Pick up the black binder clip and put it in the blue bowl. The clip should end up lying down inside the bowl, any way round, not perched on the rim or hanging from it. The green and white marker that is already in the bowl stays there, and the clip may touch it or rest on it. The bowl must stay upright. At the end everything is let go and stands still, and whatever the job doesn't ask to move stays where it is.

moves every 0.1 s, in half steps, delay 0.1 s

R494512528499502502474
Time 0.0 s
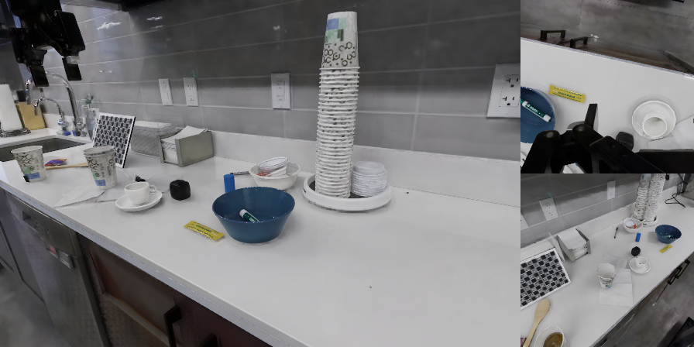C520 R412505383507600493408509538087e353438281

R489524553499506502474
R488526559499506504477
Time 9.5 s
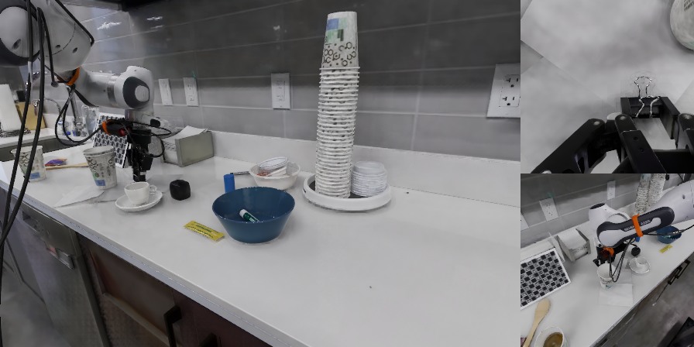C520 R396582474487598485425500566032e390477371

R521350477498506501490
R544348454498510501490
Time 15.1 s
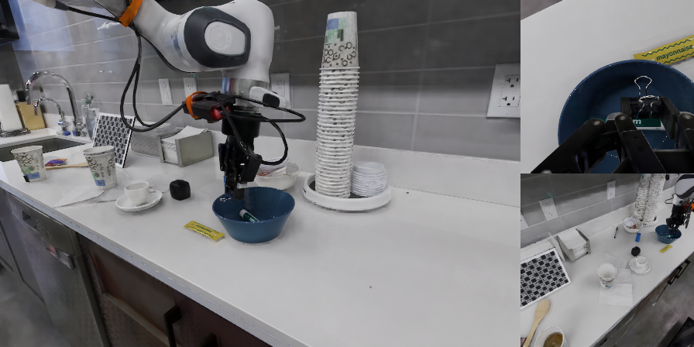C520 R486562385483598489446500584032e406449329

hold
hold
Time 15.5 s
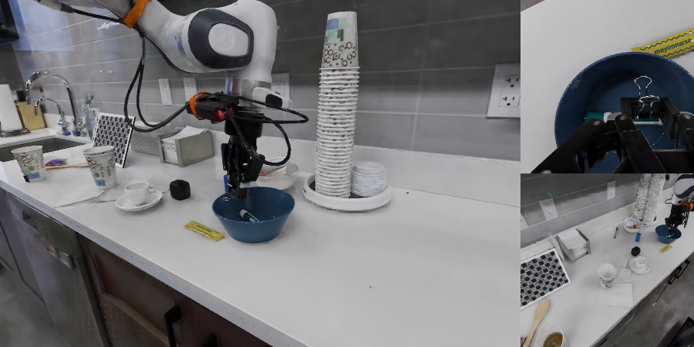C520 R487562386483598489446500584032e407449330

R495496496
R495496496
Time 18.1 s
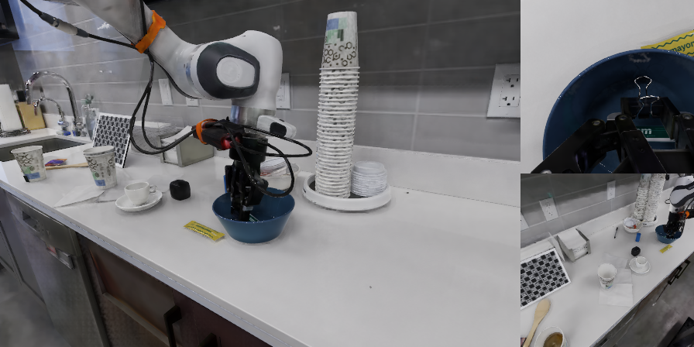C520 R487575385481598488446500584032e412454333

R514534510
R514534508
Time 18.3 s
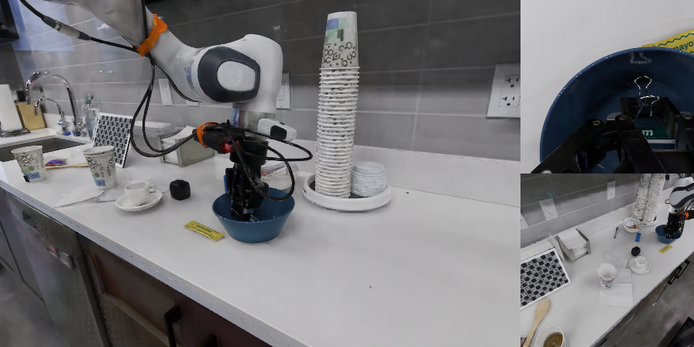C520 R487576385481598488446500584032e413454333

R514534508
R514528508
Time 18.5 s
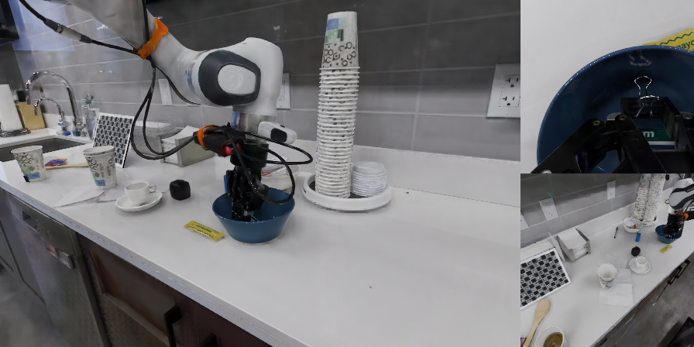C520 R488578385482598488446500584032e413455334

R514522508
R512518510
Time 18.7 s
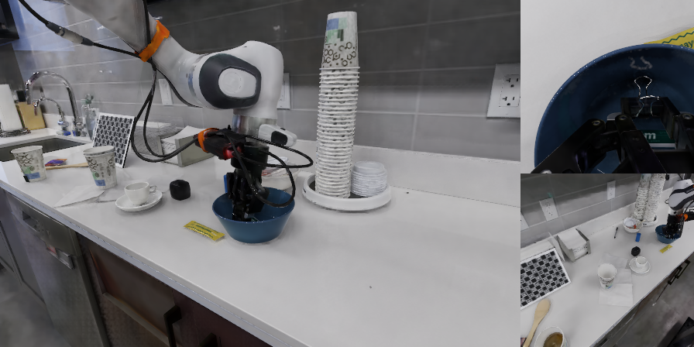C520 R488579385481598488446500584032e413455334

R512516510
R512514510
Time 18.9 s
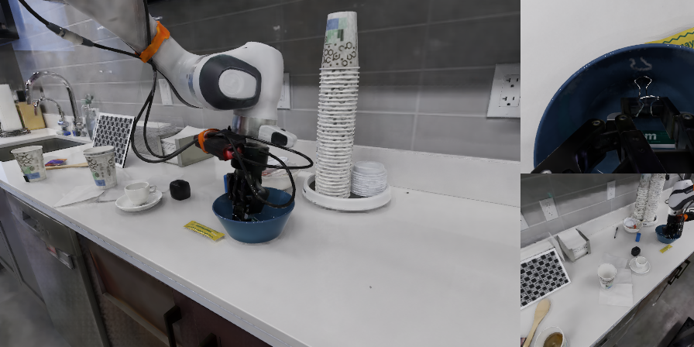C520 R488579385482598488446500584032e414455334

R511514507
R507510506
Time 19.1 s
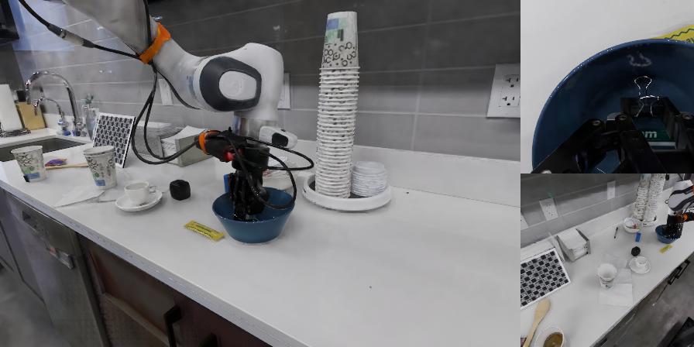C520 R489580385483598488446500584032e414456334

R505504505
R505500504
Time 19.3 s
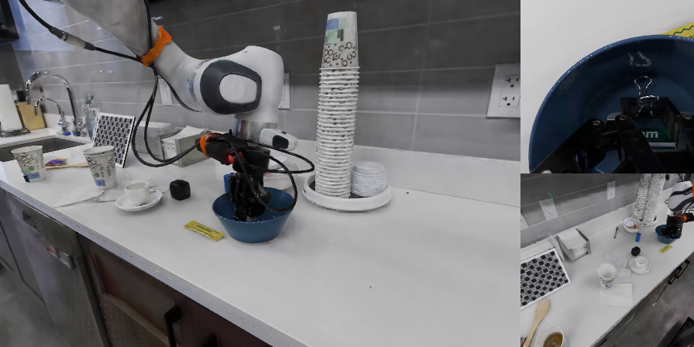C520 R489581385483598489446500584032e414456334

R503496503
R503496503
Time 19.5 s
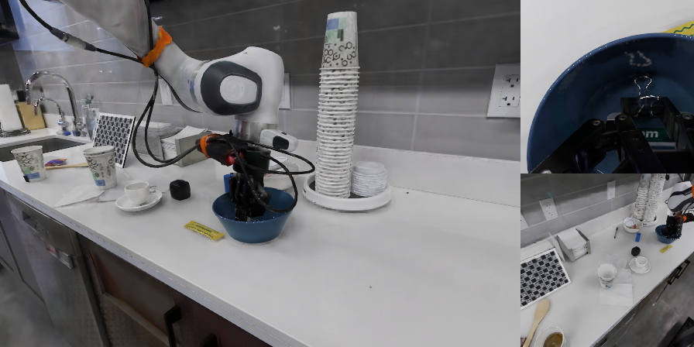C520 R489581386483598489446500584032e414456334

hold
hold
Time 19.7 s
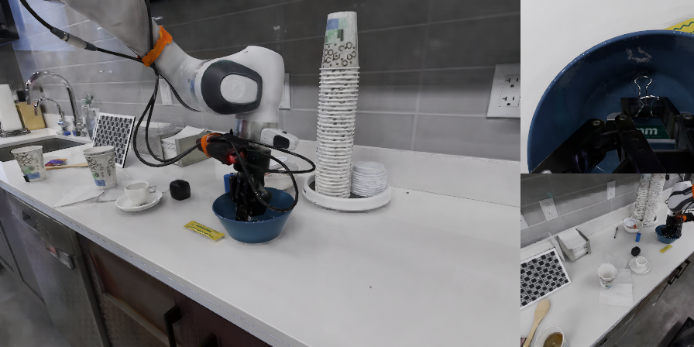C520 R489580386483598489446500584032e414456334

hold
hold
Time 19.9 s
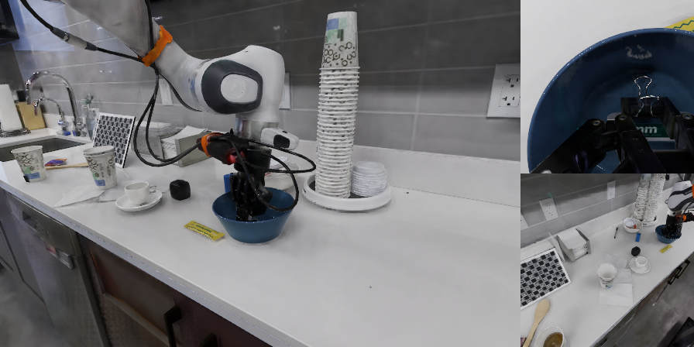C520 R489581386483598489446500584032e414456334

hold
hold
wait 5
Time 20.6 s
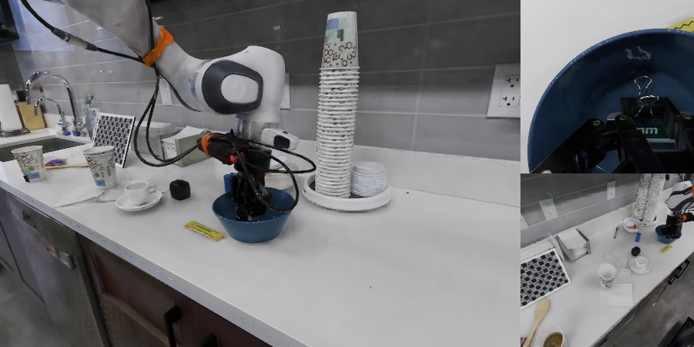C520 R489581386483598489446500584032e414456335

R498500499500500500517
R498500499500500500517
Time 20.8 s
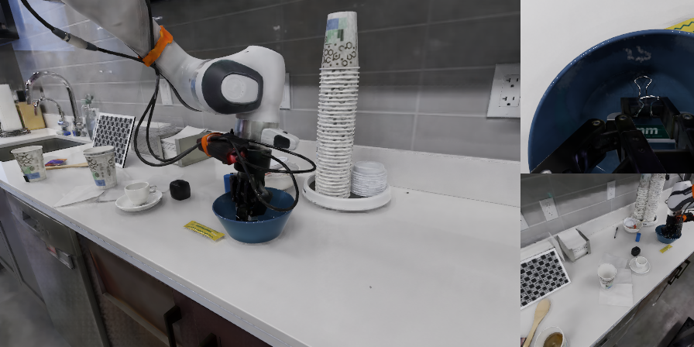C520 R489581386483598489446500584032e414456335

R498500499500500500517
R498500499500500500510
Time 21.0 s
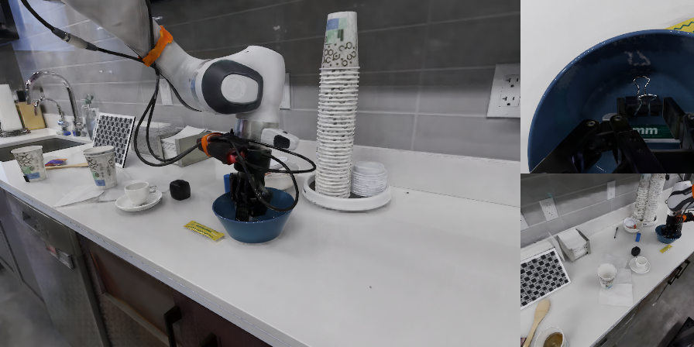C520 R489581386483598489446500584048e414456335

hold
hold
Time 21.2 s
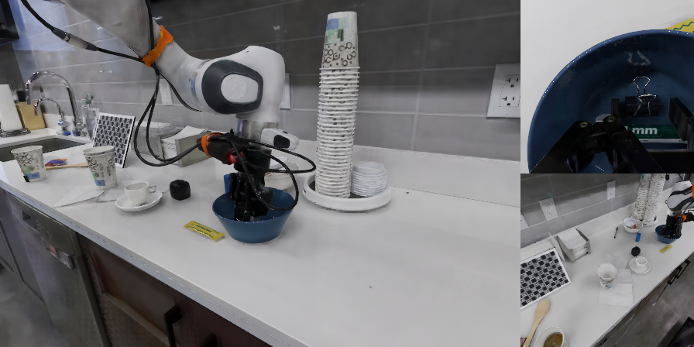C520 R489581386483598489446500584049e414456335

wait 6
R500478500
R500456500
R500424500
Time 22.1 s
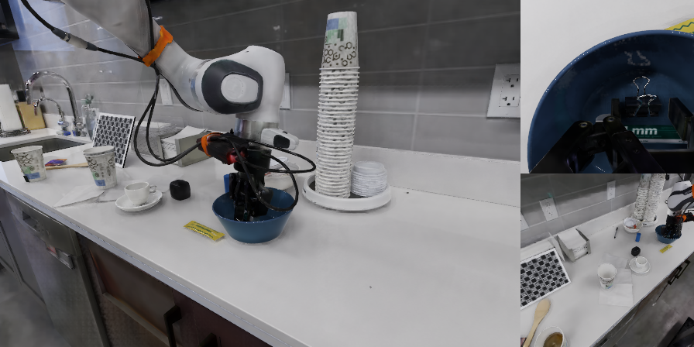C520 R489579386482598489446500584049e414456334

R500398500
R500374500500500500539
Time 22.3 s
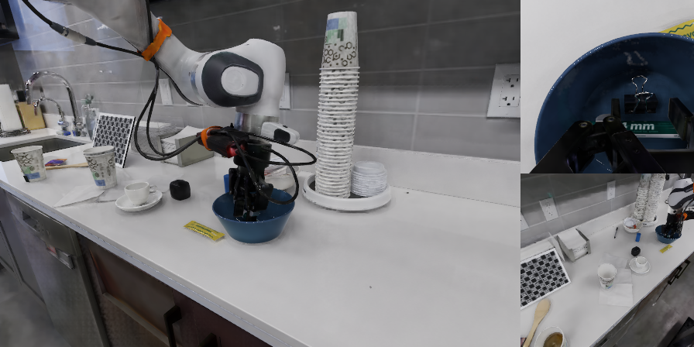C520 R489572386482598489446500584051e412454333

R499362498500500500539
R499362498501500498536
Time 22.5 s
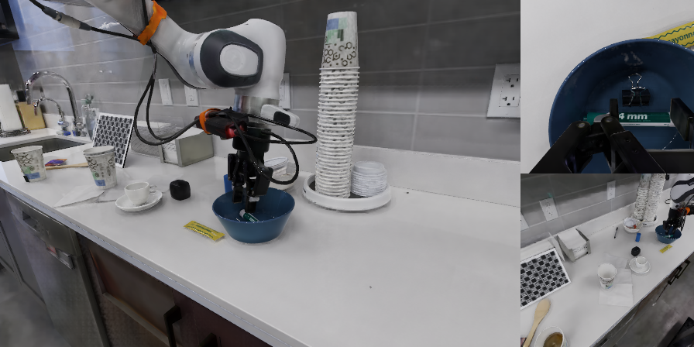C520 R489562386482598489446500584065e409451331

R501370498501500498528
R501412498501500498519
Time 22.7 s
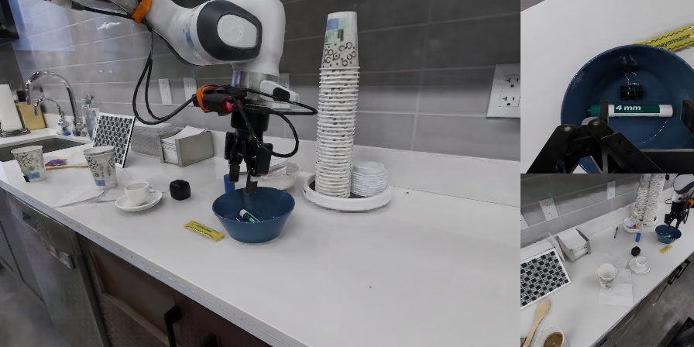C520 R489552386482598489446499584082e407449329

R501452496499500498511
R501484496
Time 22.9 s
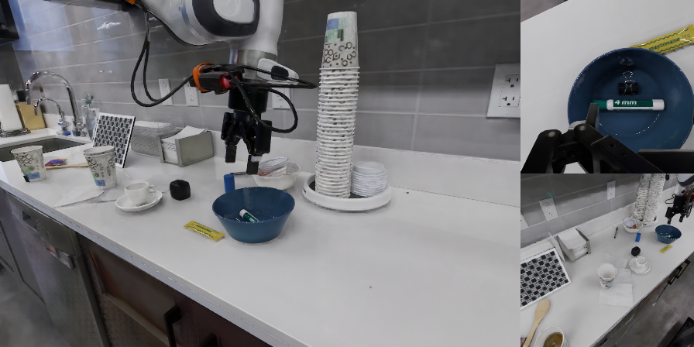C520 R489548386482598490445499584088e406448328

R501498496
R503500497
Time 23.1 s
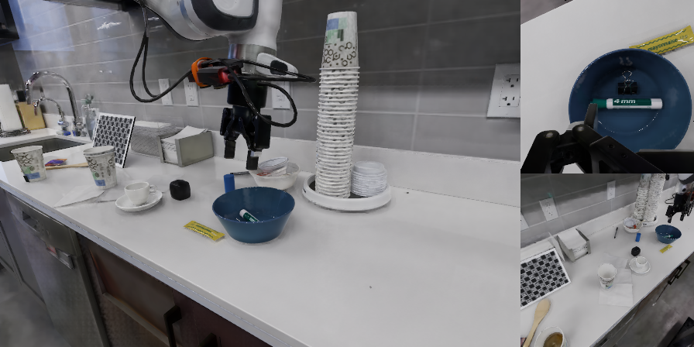C520 R489548386482598489445499584088e406448328

R503500497
R505500497
R505500497
R503500497
R503500497
R503500497
R503500497
hold
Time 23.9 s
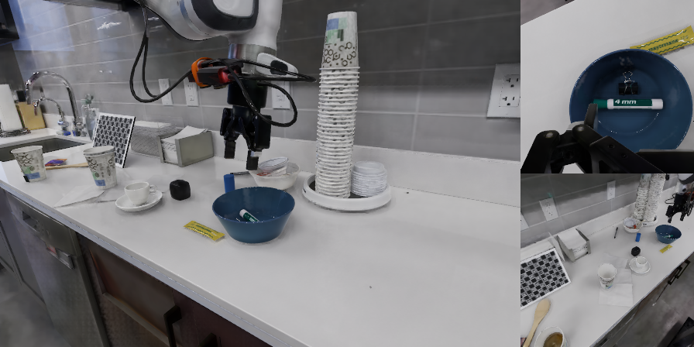C520 R489548386483598489445500584088e406448328

hold
hold
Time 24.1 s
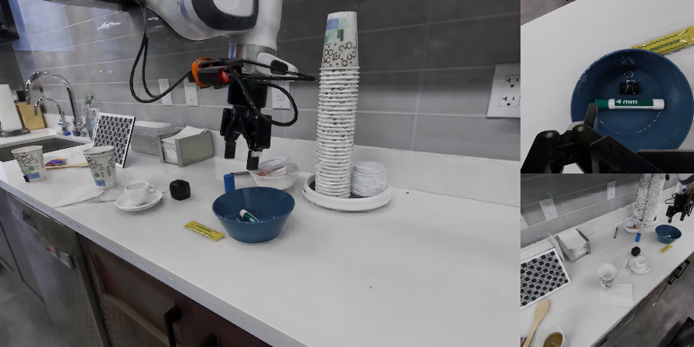C520 R489548386483598489445500584088e406448328

hold
hold
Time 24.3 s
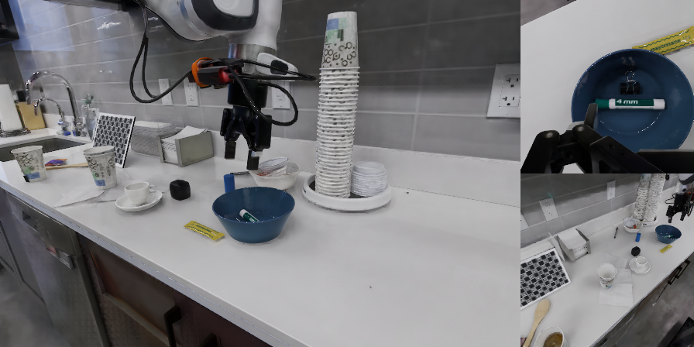C520 R489548386483598488445500584088e406448328

hold
hold
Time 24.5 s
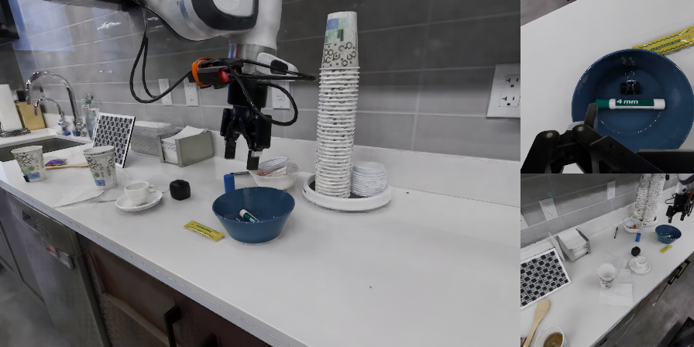C520 R489548386483598488445500584088e406448328

hold
hold
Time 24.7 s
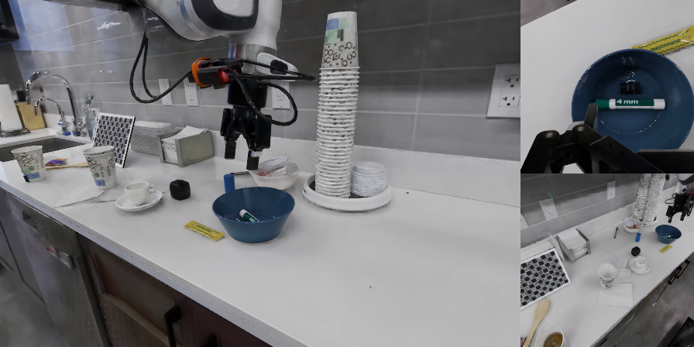C520 R489548386483598488446500584088e406448328

hold
hold
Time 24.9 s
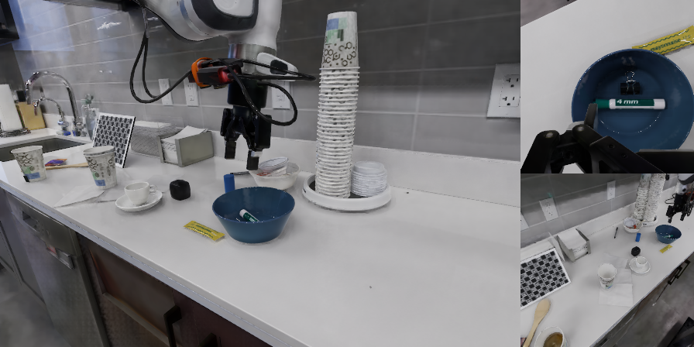C520 R489548386483598488446500584088e406448328

hold
hold
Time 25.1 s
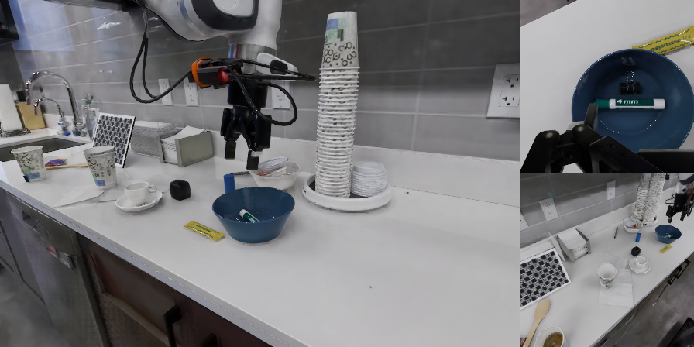C520 R489548386483598488446500584088e406448328

hold
hold
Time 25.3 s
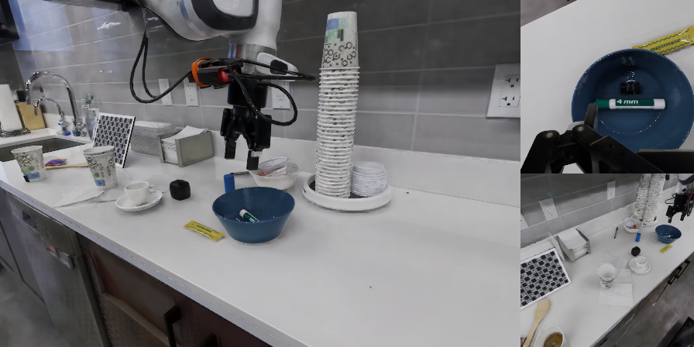C520 R489548386483598488446500584088e406448328

done
